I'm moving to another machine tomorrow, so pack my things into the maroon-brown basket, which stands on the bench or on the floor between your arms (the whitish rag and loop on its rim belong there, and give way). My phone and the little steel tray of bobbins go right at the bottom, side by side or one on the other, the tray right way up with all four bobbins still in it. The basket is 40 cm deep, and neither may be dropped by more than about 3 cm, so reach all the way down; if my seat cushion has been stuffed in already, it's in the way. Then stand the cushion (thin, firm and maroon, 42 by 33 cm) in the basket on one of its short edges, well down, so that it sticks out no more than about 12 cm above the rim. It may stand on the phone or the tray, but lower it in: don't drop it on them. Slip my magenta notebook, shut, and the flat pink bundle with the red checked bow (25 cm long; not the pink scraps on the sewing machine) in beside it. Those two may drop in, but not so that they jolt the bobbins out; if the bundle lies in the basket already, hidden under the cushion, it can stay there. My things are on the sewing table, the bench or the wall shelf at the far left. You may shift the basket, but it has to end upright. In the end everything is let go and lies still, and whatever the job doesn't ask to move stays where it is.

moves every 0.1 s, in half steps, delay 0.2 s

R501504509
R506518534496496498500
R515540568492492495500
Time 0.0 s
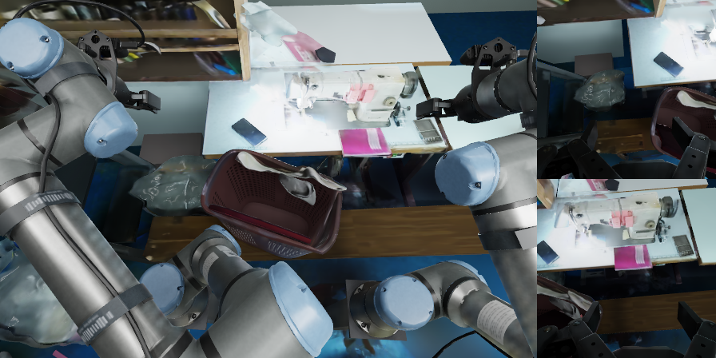C561 R595629367501586551600501497088 L417631372499588548600502499088

R531566600487490494500
R549590622487488494500
R571614632485486495500
R590634628486484496500
R605646615487484498500
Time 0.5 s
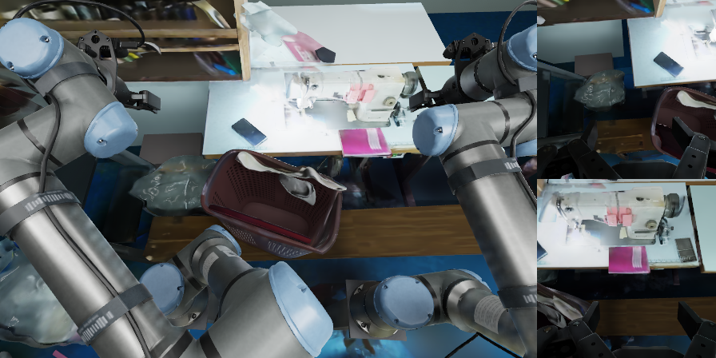C561 R601643386501590544600497504088 L417631372499588548600502499088

R611650593490486499500
R605638571491488501500
R586614547494490501500
R557574526497494502500
R527532510
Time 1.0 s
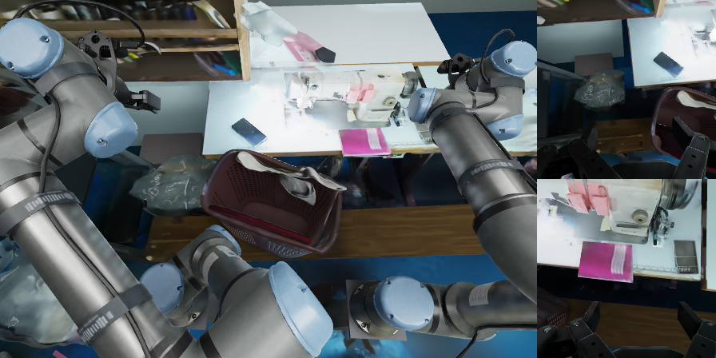C561 R624675408497593536599497516088 L417631372499588548600502499088

R506508503
hold
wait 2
R507504512
R522518538
R546542570500498500500
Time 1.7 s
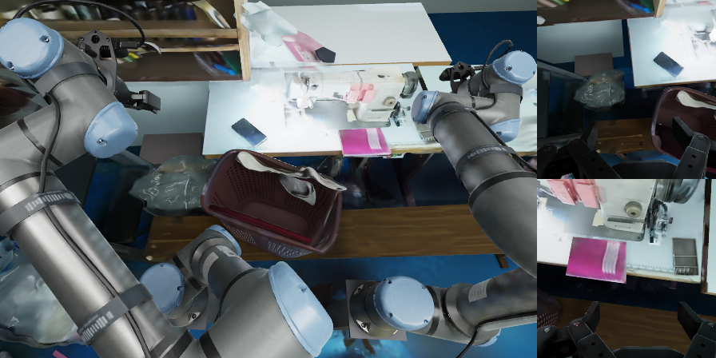C561 R629682410496594535598498518088 L417631372499588548600502499088

R571570600498496501500
R593598617498494501500
R608626624498494501500
R619652618498494501500
R621668603
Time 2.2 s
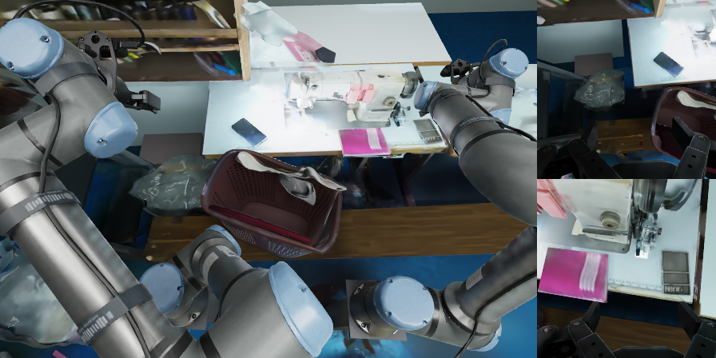C561 R643696430495594534598498520088 L417631372499588548600502499088

R616672582499496503500
R600660559
R579632539499496503500
R549586520
R523538507
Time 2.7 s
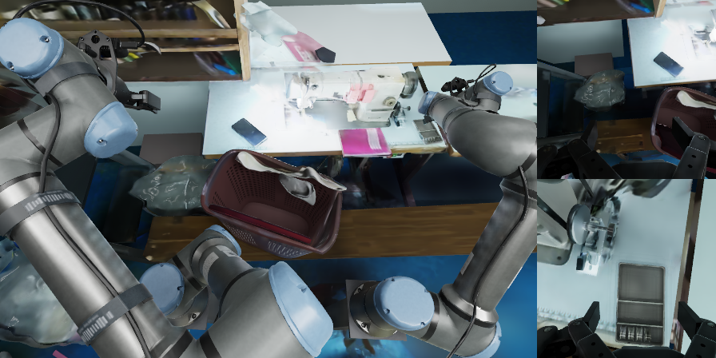C561 R668732450492594533597500524088 L417631372499588548600502499088

R505510501
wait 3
R498504497
R495506496500502500500
R494508494500504500500
R492504495
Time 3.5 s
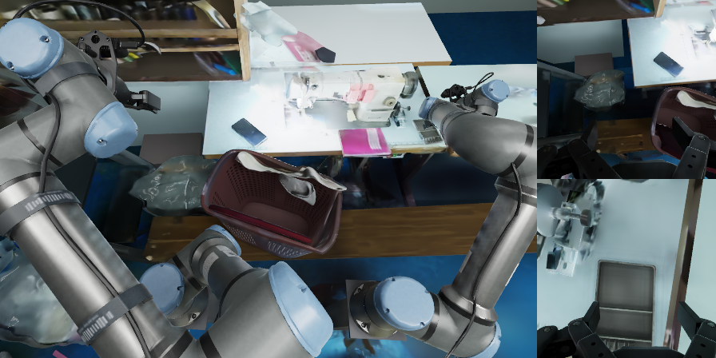C561 R672740452492594533597500524088 L417631372499588548600502499088

R492502495500504500500
R492500498
R494500497
R494500497
R494498497500502500500
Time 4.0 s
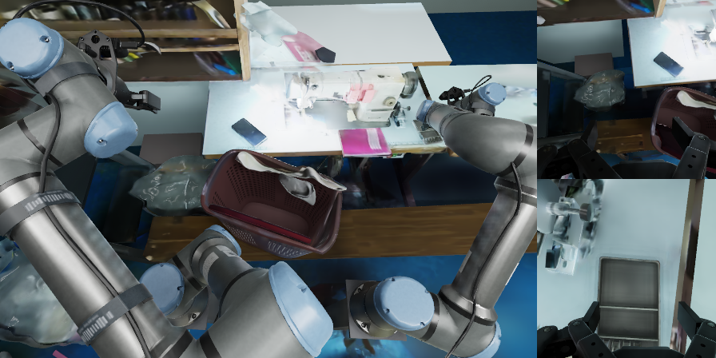C561 R671742451492594533598500521088 L417631372499588548600502499088

R495498499
R495498499
R495500499500502500500
R495498499
R495498499
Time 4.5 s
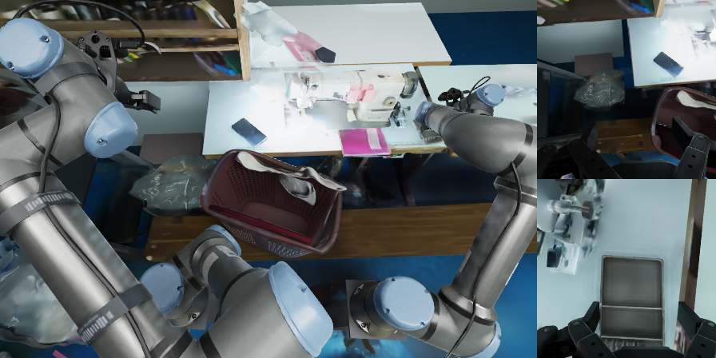C561 R670742450493594533598500521088 L417631372499588548600502499088

R495498499
R495498499502502499500
R495498499
R495498499
R495498499500502500500
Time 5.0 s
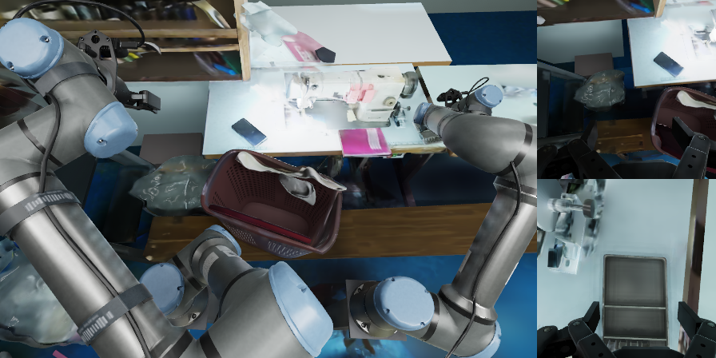C561 R669743450493594533598500519088 L417631372499588548600502499088

R496498498
R497496499
R498496501
R498496501
R498496501
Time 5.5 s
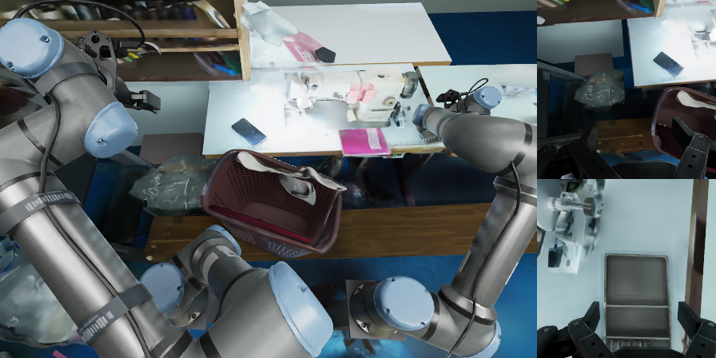C561 R669743449494594534598500518088 L417631372499588548600502499088

R498496501
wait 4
R500506500
R500510500
R500514500
R499520498
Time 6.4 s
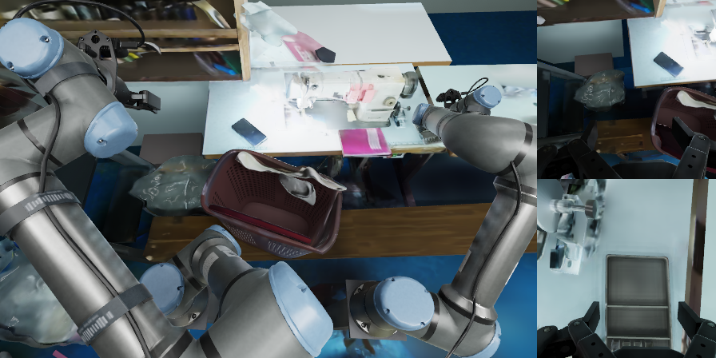C561 R669743449494594534598500518088 L417631372499588548600502499088

R499522498
R500522500
R500520500
R500518500
R500510500500500500460
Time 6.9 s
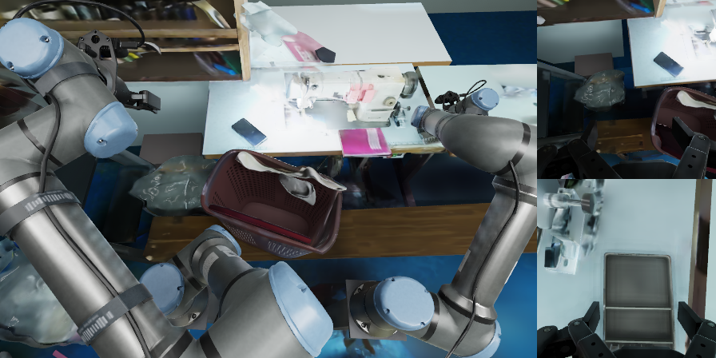C561 R669746449494594534598500518088 L417631372499588548600502499088

R500508500500500500460
R500506500498500501460
R499506498498500501460
R501506497498500501460
R502506499500500500460
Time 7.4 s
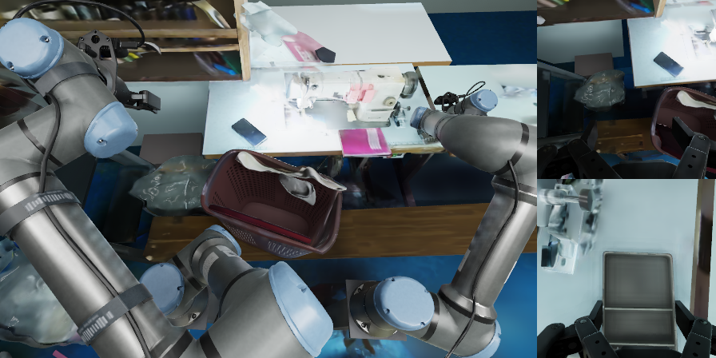C561 R669747449494594534598500518080 L417631372499588548600502499088

R499506498
R501506497
R501506497
R501506497
R500496496
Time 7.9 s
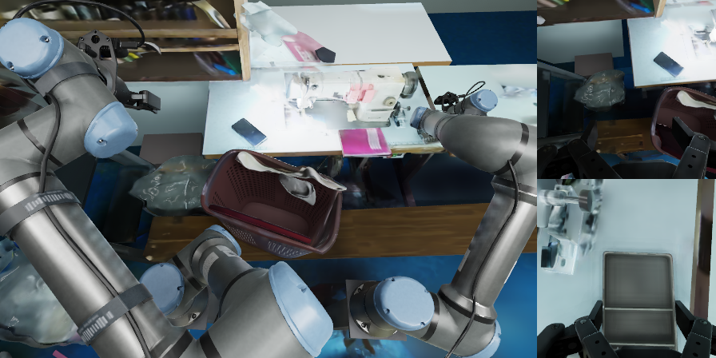C561 R669747450494594534598500518080 L417631372499588548600502499088

R500486493
R501478486
R502472485
R504474479
R504474479
R504476479
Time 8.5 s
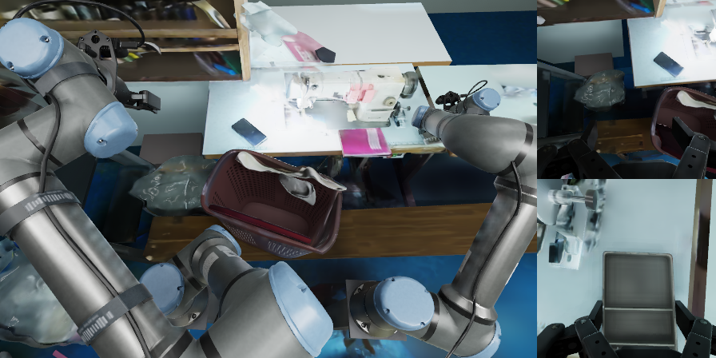C561 R668744447494594533598500518080 L417631372499588548600502499088

R504476479
R504484486
R503488494
R503494501
R503494501
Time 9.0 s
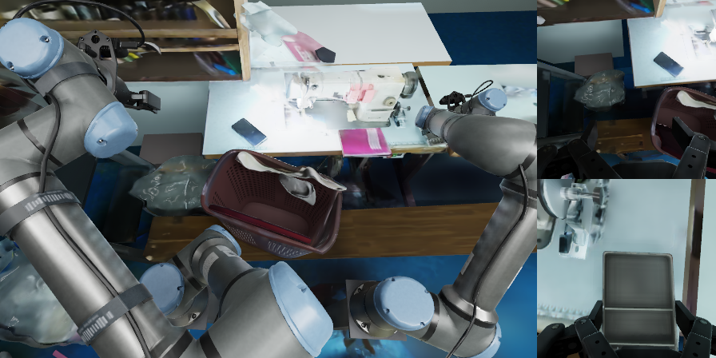C561 R669740443494594533598500518080 L417631372499588548600502499088

R503496501
R503494501
R503496501
R501496502
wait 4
R485496498
R445486489
R389474470499502498490
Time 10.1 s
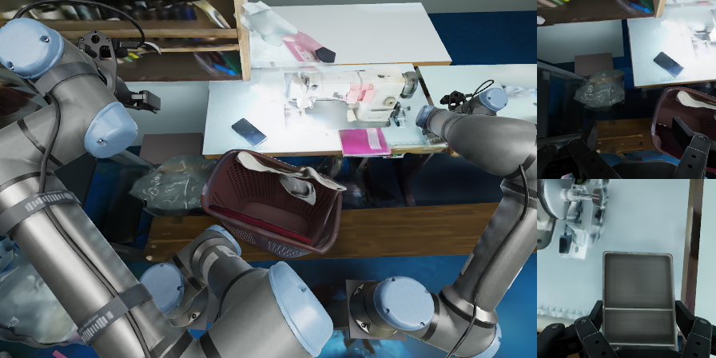C561 R669740443494594534598500518080 L417631372499588548600502499088

R343466451497504499490
R320462428498506501490
R315464407500506500490
R329468392502506499490
R354476391
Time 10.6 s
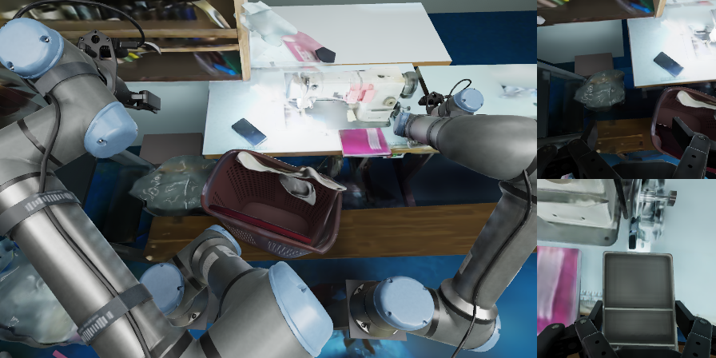C561 R640733433495594533599500515080 L417631372499588548600502499088

R391484406500504500490
R433492438
R471498471
R493502492
hold
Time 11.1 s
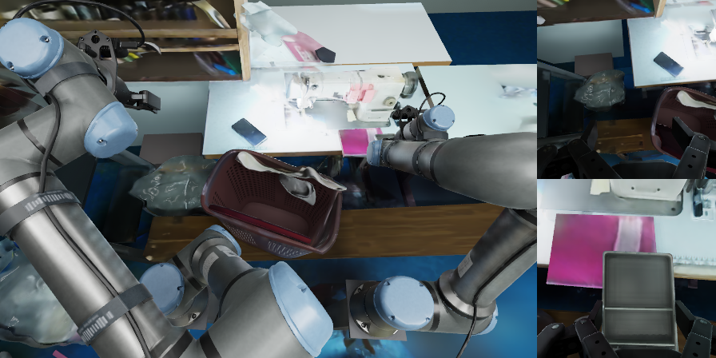C561 R613728413496594534599500512080 L417631372499588548600502499088

R499504498
R499504498
R499504498
R501504497
R501504497
R483506507
R440512533498502501490
R377522563498506501490
R318532585498506501490
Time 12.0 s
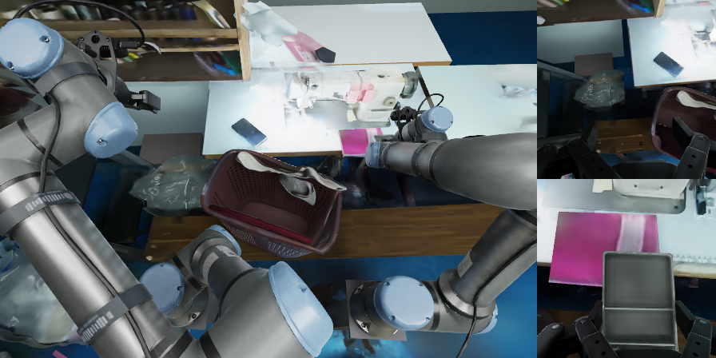C561 R612728413496594534599500512080 L417631372499588548600502499088

R276540584500506500490
R258542571502506499490
R264540549502508499490
R301532529503506501490
R366522514
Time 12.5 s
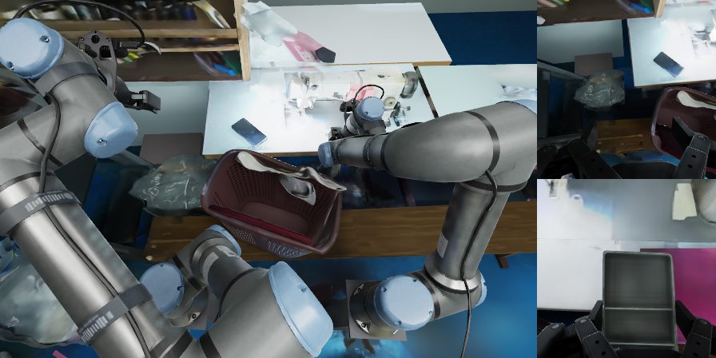C561 R572736429497594533600500508080 L417631372499588548600502499088

R440510505
R485502502
hold
hold
hold
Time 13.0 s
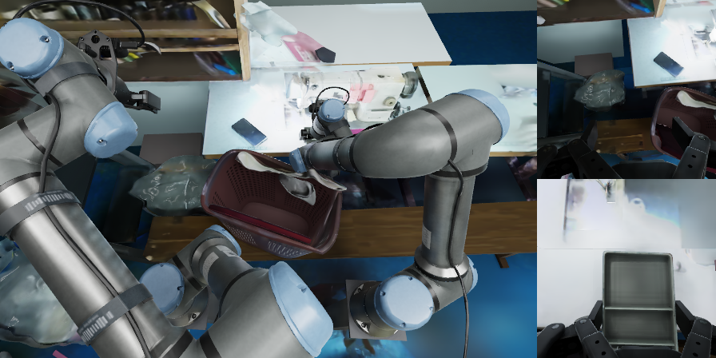C561 R544741432498594534600500505080 L417631372499588548600502499088

R501506509
R500512516
R501518521
R500518519
R501518513
R501516509
R500516504
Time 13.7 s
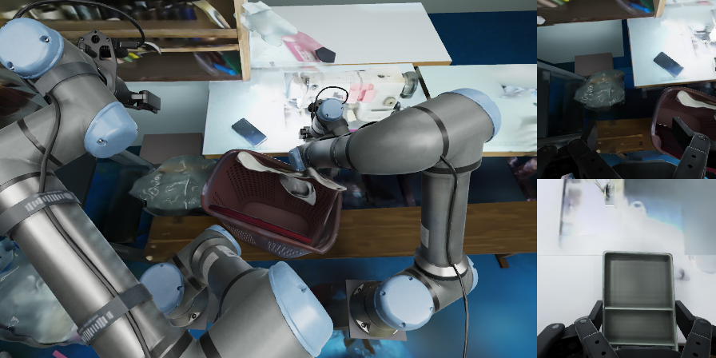C561 R544744436498594534600500505080 L417631372499588548600502499088

R500516504
R501514502
R501512502
R500506500
hold
